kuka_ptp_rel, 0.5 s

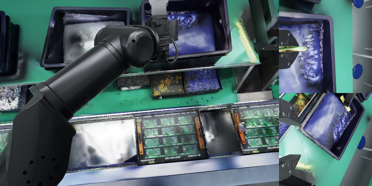R joints 1 -113 -31 -99 -96 60 24, 522 -368 525, 62 30 -72, 54 -83 12, 68. L joints 48 177 55 -67 172 25 40, 645 -92 458, 63 -21 -74, -17 -98 13, 11. Camera 217 40 997, 34 -3 -94, -10 -100 0

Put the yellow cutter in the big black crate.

R: GRIP(68.1)
L: PTP_REL {A1 9.36, A2 1.01, A3 5.44, A4 0.38, A5 -2.84, A6 -9.87, A7 8.27}
L: GRIP(0.0)
